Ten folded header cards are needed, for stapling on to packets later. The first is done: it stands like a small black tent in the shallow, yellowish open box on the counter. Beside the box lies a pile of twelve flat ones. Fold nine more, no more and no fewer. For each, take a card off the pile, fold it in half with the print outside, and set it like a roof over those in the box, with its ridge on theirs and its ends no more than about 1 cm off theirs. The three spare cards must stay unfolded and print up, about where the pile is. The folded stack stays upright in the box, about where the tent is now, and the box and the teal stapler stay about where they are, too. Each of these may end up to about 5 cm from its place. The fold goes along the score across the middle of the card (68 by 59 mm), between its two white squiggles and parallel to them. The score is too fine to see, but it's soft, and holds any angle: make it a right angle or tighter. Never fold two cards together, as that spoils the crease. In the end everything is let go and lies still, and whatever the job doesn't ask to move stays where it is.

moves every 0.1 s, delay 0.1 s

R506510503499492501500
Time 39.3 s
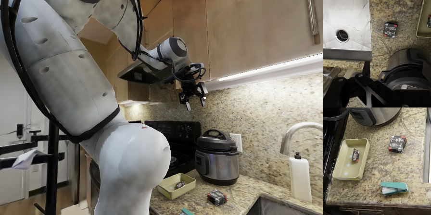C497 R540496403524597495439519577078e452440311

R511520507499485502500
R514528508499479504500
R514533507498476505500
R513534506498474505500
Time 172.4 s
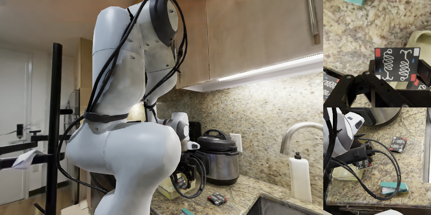C497 R520587413500600499422501562064e486437341

R485505500500514500490
R486506500500511500490
R488505501500508500490
R490505501500509500490
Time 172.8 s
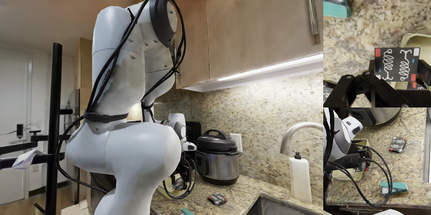C497 R516588413500600500430501571064e485437341

R491507501500511500490
R490508501500513500490
R491509501500513500490
R493508501500509500490
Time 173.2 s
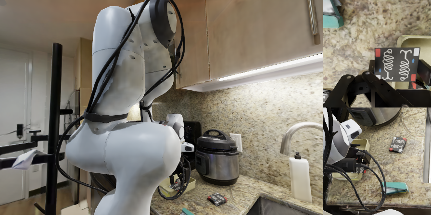C497 R514588413501600500439500579064e485437341

R495507501499505501490
R497506501
R497505501
R497505501
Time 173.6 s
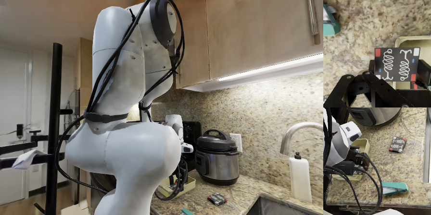C497 R513589413501600501442500582064e485437341

R497505501
R498505501
R499504502
R500502503
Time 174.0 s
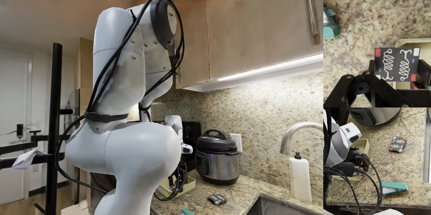C497 R512590412500600499442501582064e485438342

R502500503
R502499503
R502499501
hold
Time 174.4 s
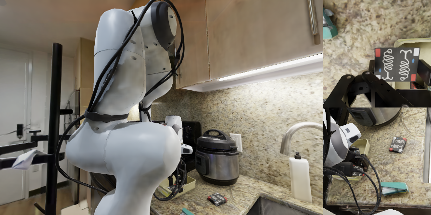C497 R512590413500600500443500582064e485438343

hold
hold
hold
R500500499500499500514
